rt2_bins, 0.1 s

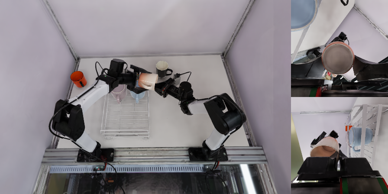R 336 -18 203, 61 79 -3, -2 -2 -100, 4. L 340 12 244, 34 -80 -50, 65 -19 73, 84. Camera -180 -4 953, 51 3 -86, 0 -100 -4

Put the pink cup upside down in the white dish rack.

0 128 128 127 128 128 127 255 128 128 128 128 128 128 130
